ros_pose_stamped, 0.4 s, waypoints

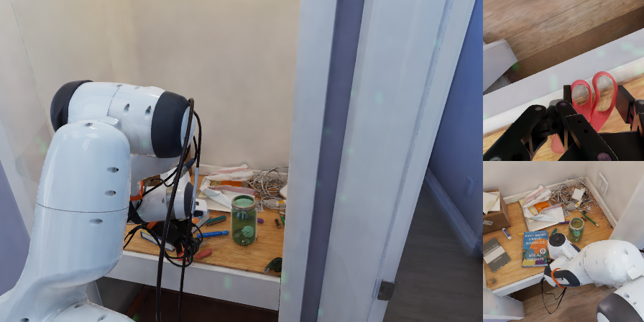R 454 267 32, 1 -2 -100, 1 100 -2, 47. Camera -78 -345 761, 74 52 -43, 58 -82 0
pose: {position: {x: 0.4543, y: 0.2668, z: 0.0323}, orientation: {x: 0.007, y: 1.000, z: -0.009, w: 0.005}}
gripper: {position: 0.0472}

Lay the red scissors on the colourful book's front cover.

pose: {position: {x: 0.5070, y: 0.3571, z: 0.0772}, orientation: {x: -0.017, y: 1.000, z: -0.004, w: 0.005}}
gripper: {position: 0.0076}
